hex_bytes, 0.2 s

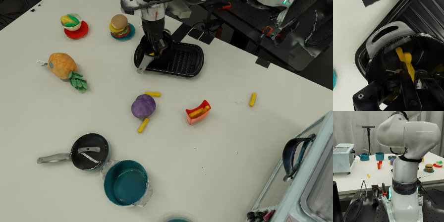R -45 614 554, 0 100 0, 53 0 -85, 10. Camera 665, -1 89 45, 100 1 0

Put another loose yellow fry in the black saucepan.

806802805800800800FEF
